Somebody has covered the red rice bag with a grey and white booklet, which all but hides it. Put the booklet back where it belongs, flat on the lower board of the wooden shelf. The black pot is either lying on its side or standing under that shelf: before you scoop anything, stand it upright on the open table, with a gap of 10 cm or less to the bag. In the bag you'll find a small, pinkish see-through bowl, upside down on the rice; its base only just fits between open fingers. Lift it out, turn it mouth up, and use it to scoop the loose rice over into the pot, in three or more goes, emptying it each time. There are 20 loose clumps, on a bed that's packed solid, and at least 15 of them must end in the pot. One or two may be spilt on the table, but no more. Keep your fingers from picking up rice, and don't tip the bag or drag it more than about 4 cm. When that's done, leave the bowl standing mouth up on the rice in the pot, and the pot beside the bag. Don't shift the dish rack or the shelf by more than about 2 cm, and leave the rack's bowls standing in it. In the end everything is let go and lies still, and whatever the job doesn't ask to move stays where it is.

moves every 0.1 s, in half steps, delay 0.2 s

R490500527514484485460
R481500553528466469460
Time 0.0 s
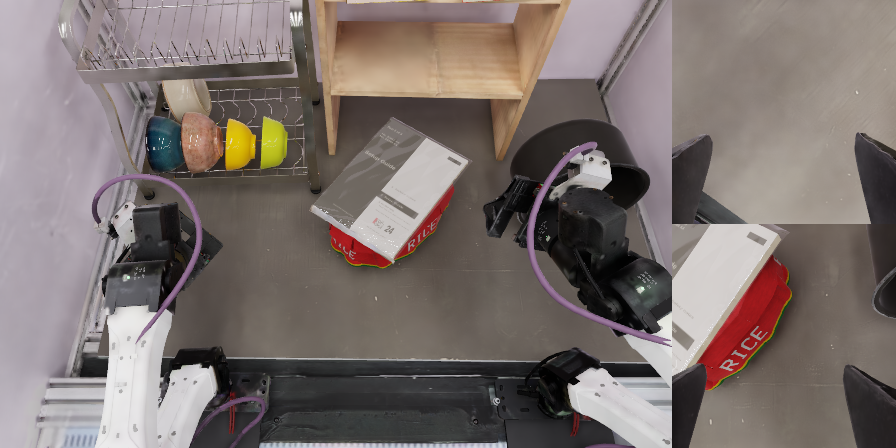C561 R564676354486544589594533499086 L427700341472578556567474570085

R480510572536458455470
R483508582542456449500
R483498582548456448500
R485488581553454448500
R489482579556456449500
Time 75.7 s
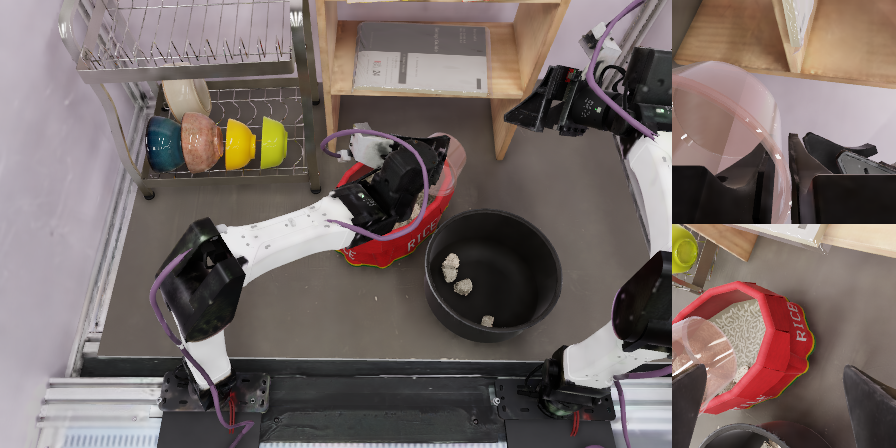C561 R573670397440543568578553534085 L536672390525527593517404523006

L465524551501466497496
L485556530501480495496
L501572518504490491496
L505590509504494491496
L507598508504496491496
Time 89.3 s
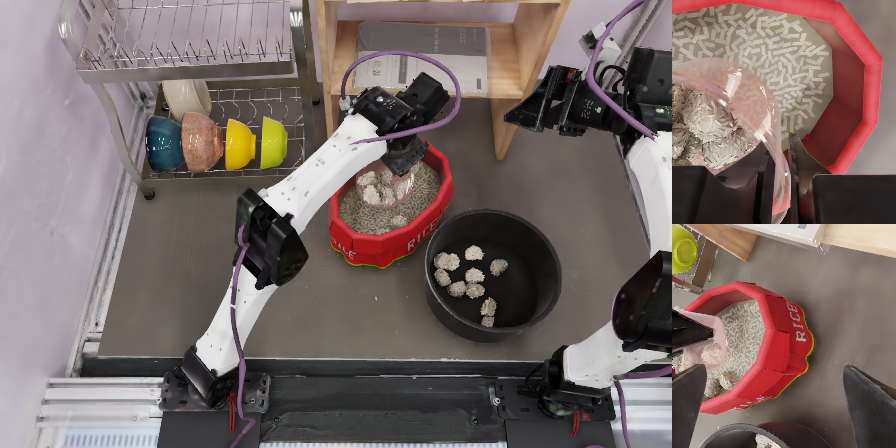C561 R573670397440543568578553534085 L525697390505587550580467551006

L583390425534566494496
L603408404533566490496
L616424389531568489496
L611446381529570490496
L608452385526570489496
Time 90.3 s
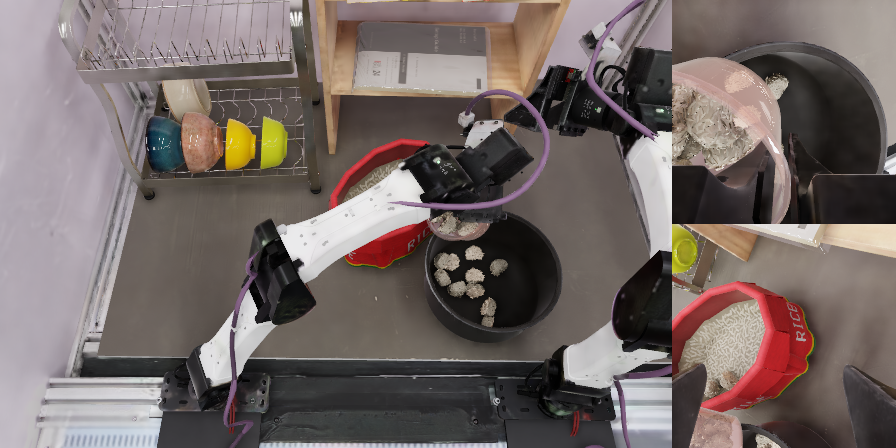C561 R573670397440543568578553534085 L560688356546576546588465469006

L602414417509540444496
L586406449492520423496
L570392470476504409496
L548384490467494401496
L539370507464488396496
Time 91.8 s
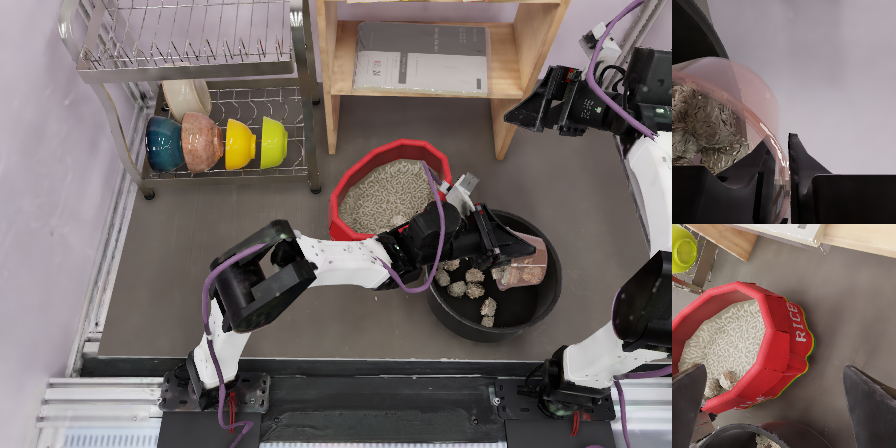C561 R573670397440543568578553534085 L574689343596506526508401493006

L473482505485504455496
L480486498490504471496
L483466491496504477496
L486452488501504478496
L488462488501504483496
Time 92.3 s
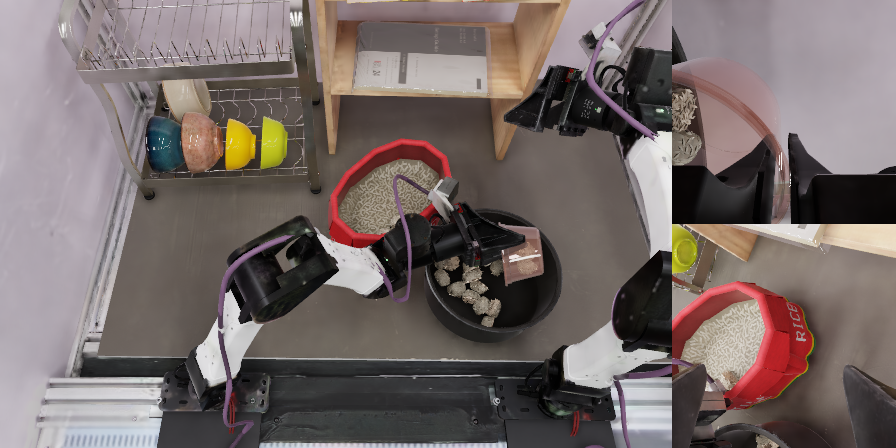C561 R573670397440543568578553534085 L571688346595487527485401503006

L489472490500502488496
L490478492499502491496
L493486492
L496488493
L498488497
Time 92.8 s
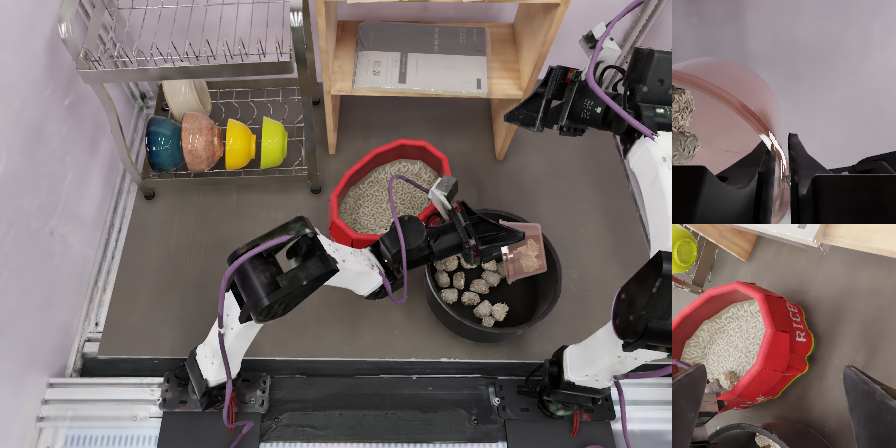C561 R573670397440543568578553534085 L570684345595481526479402503006

L500490496
L501492497
L501492497
L500494500
L500494500
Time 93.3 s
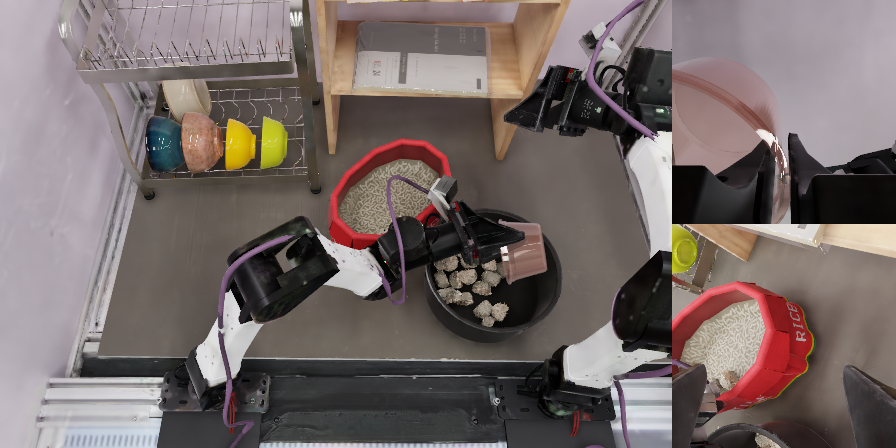C561 R573670397440543568578553534085 L569684345594480526478402503006

hold
hold
L501504502
L501506502
L501506502
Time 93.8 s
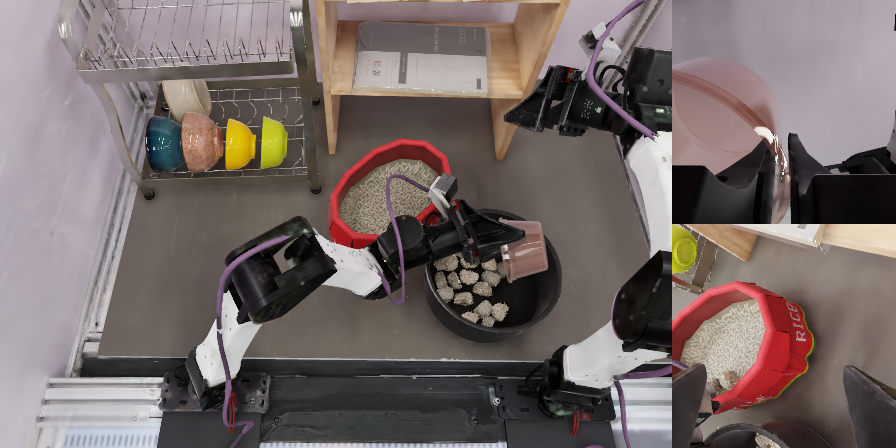C561 R573670397440543568578553534085 L569682345594479526477403503006

L502506499
L502504499
hold
hold
hold
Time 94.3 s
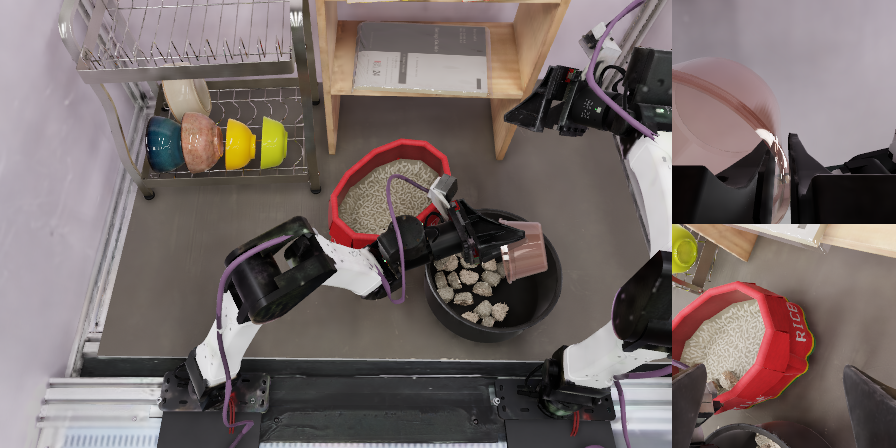C561 R573670397440543568578553534085 L569683345594480526478402503006

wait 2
L507536496517502529496
L514570489534502557496
L517578485543504568496
L517572481545506569496
L514566485546506566496
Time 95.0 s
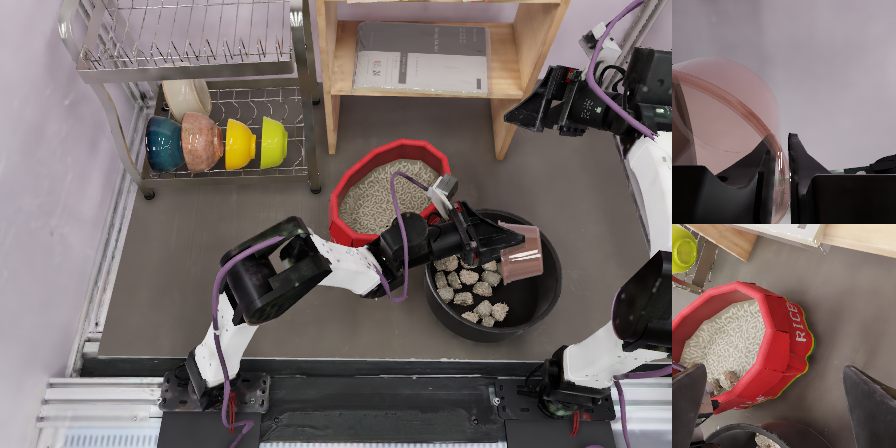C561 R573670397440543568578553534085 L570688344597494525495400493006

L515564482547506563496
L512566481546506561496
L510568485546506561496
L507570491546506561496
L503568493546506559496
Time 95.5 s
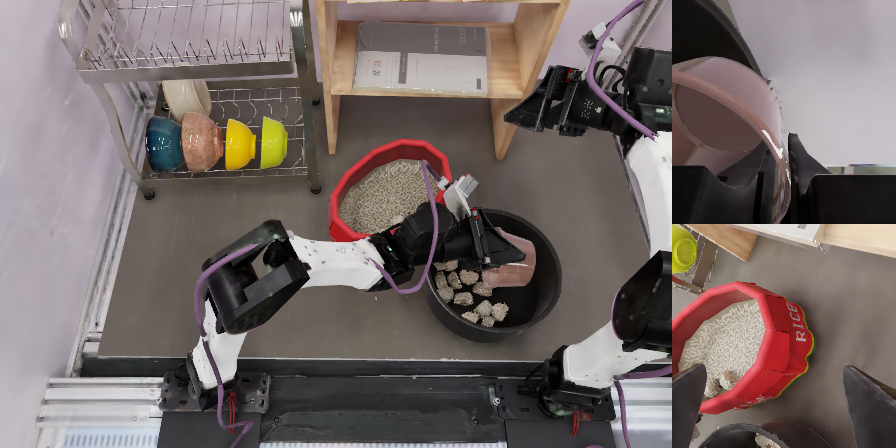C561 R573670397440543568578553534085 L572698341595522523529410467006

L503558489546514554496
L504554486544520551496
L505550488543524549496
L505554488542526547496
L501568490541526550496
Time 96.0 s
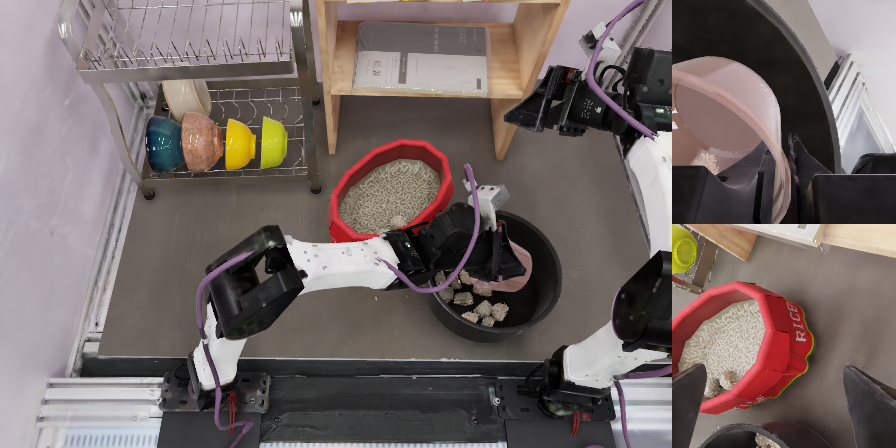C561 R573670397440543568578553534085 L573702338588541523546433442006

L498582492539526554496
L491590493538526556496
L487588494538526556496
L480584493531526556496
L476582491525526555496
